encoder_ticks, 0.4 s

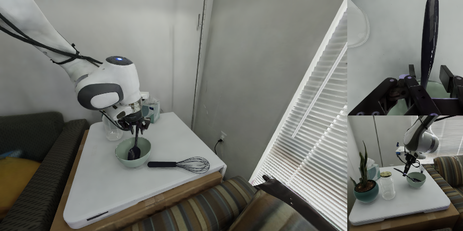R joints 8 49 -2 -96 31 159 123, 733 91 97, 28 20 -94, 59 -81 0, 41. Camera 403 -304 439, 77 46 -45, 53 -85 5
2144,2600,2026,958,2404,3851,3444,41

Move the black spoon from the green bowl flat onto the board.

2141,2617,2033,975,2409,3855,3442,41
